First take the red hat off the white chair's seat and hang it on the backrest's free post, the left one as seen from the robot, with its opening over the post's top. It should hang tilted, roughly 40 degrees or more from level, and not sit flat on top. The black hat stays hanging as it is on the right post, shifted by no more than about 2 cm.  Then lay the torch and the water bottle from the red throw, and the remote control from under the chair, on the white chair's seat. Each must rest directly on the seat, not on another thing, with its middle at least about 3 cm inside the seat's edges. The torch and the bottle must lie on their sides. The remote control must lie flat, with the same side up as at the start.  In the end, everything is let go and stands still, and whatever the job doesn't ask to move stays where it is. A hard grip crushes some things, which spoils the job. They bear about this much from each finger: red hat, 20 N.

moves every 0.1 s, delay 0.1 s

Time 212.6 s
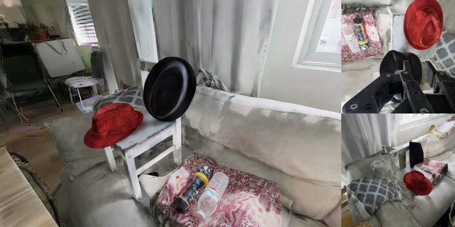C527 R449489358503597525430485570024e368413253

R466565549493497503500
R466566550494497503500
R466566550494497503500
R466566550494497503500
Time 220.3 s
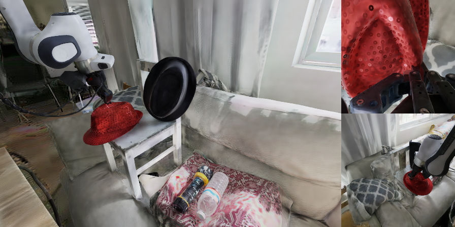C527 R425572416507596527426487566007e400423336

R457486509492500495500
R444480517491498494500
R439471534490496490500
R442464550491495486500
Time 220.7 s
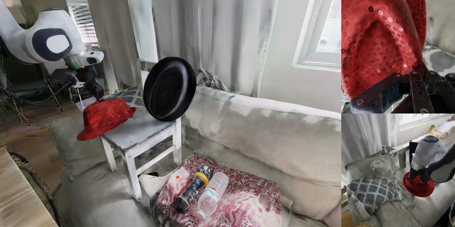C527 R413568419513598517424499565007e382423336

R456462560491494483500
R469464564490494481500
R483467564490493479500
R491469564490493478500
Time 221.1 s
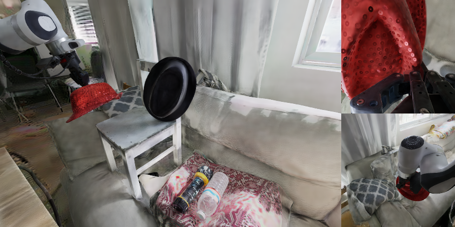C527 R399558435526596509419517557007e368426336

R499470561490493477500
R504471559490493477500
R511471556490493476500
R517471554490492476500
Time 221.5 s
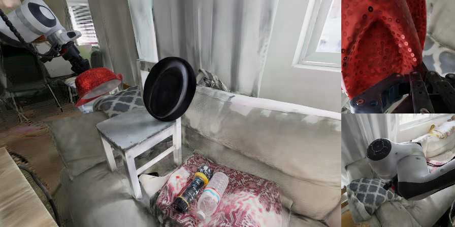C527 R399551448542591502420536548007e363435342

R527471552490492477500
R536471551489492477500
R544472548490493478500
R548473546491493480500
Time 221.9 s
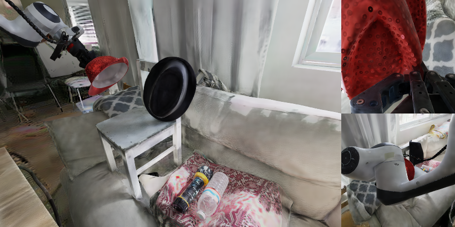C527 R408545460559580496426556537007e362448350

R544477540494495484500
R539479535496496487500
R529481529498497490500
R522482525499498493500
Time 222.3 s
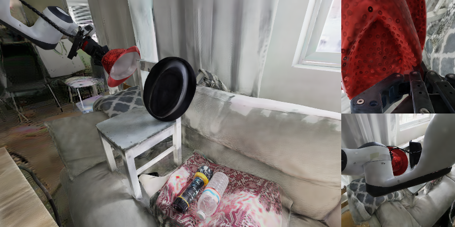C527 R423541469570572494433568529007e368460358

R510483518500498494500
R501484513500499496500
R495485509501499496500
R492486507501499497500
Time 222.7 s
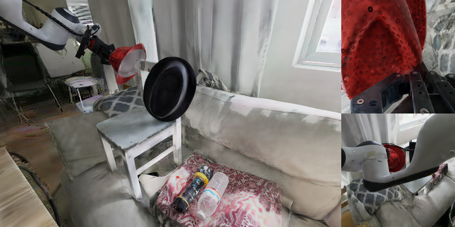C527 R429540473572569494434570527007e372466361

R492486505501499497500
R493486504501500497500
R494488503
R495492502
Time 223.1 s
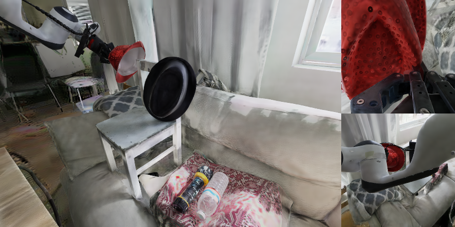C527 R428538474573569494435571527007e372466361

R498497500
hold
R501502499
R502501499
